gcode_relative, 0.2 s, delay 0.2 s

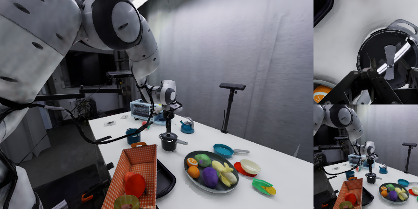R 623 175 116, -2 -1 -100, 67 74 -2, 40. Camera 166 -324 497, 57 78 -26, 80 -60 -3

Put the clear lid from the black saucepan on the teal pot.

G91 G1 X0.1 Y0.6 Z0.6 A0.0 B0.0 C0.0 S40.9
